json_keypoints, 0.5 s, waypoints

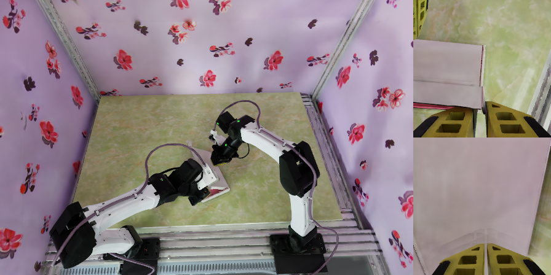R 299 -11 106, -20 47 -86, 33 -80 -51, 0. L 181 28 132, 25 -57 -79, -89 -45 4, 8. Camera -150 43 986, 55 -2 -84, -3 -100 1
{"right": {"points": [322.1, -67.2, 209.2, 295.3, -3.3, 110.7, 301.9, -19.3, 100.6]}, "left": {"points": [150.9, 96.2, 226.2, 167.8, 21.9, 132.4, 193.3, 34.5, 131.3]}}

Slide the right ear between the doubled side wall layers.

{"right": {"points": [322.1, -67.2, 209.3, 295.2, -3.4, 110.8, 301.8, -19.3, 100.7]}, "left": {"points": [152.7, 100.2, 226.6, 168.5, 24.8, 133.6, 194.2, 36.0, 133.0]}}
